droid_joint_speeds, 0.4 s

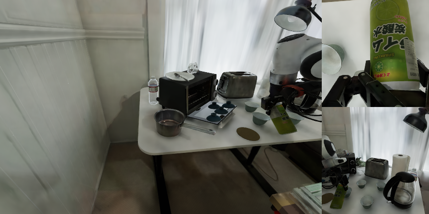R joints 24 -2 -15 -156 -36 147 47, 378 27 102, 0 -30 -95, 10 95 -30, 64. Camera -75 690 433, 86 -16 -48, -17 -98 1

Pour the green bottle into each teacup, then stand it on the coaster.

[-0.12, -0.23, -0.26, -0.01, -0.20, 0.32, -0.83, 0.70]
